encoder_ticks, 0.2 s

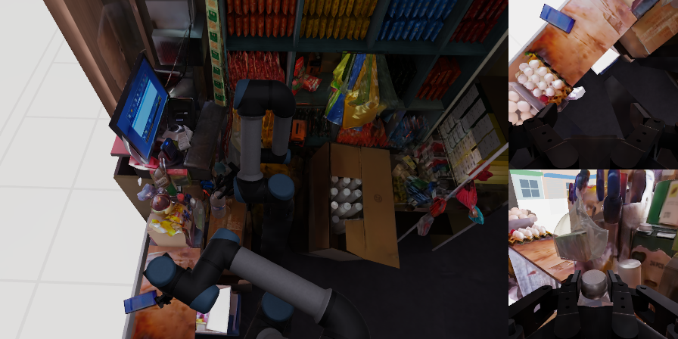R joints -268 -56 150 -111 -46 192, 306 -299 326, 67 71 -21, 73 -68 0, 30. L joints -203 -116 115 -90 -90 17, 337 237 658, 2 -1 -100, -65 -76 -1, 85. Camera 77 434 1805, 3 -51 -86, -100 -7 0
-1002,1410,3754,789,1520,4233,30,-267,728,3356,1021,1022,2243,85

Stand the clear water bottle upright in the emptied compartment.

-1004,1406,3755,793,1520,4232,0,-267,728,3356,1021,1022,2243,85
